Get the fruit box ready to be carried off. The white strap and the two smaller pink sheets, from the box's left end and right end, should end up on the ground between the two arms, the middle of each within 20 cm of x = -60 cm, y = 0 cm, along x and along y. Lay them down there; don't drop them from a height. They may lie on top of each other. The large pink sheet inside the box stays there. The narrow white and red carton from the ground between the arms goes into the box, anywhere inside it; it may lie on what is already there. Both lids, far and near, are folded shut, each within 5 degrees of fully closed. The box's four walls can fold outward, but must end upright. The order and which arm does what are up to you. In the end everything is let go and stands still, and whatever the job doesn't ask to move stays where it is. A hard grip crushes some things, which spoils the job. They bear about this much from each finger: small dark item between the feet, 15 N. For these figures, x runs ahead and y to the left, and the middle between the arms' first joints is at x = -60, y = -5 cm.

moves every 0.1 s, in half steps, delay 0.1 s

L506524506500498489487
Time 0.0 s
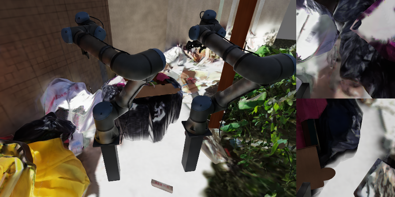C531 R589585561493587549599501512088 L408588540496588547599497513087

L513548513501496476487
L521586524502492458488
L526606528502490449500
L529622534502488441500
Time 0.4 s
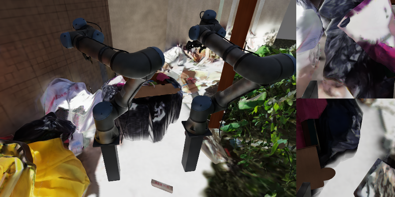C531 R589585561493587549599501512088 L411601543514587548596476516075

L530622532504488439500
L529622534502488438500
L530622532504490439500
L529622534502490438500
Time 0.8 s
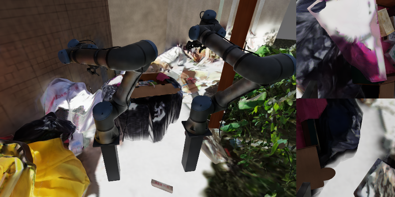C531 R589585561493587549599501512088 L417623549543575551577441522075

L529622534504488439500
L527616532502488441500
L526610531502490446500
L519582524502492458500
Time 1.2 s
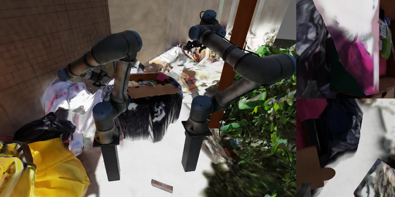C531 R589585561493587549599501512088 L422645555563553556548416525075

L514562517501494470500
L507528507501498484500
L503512503
hold
